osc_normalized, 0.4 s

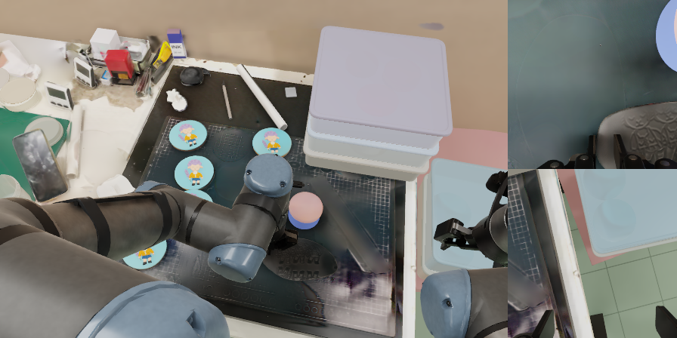R 350 -298 165, 18 -3 -98, -17 -99 0, 88. L 325 71 20, 0 0 -100, 12 -99 0, 20. Camera -6 10 875, 52 13 -85, 25 -97 0

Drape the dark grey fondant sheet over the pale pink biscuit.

[0.000, 0.000, 0.000, 0.000, 0.000, 0.000, -1.00, -0.001, 0.000, 0.000, 0.000, 0.000, 0.000, 0.66]
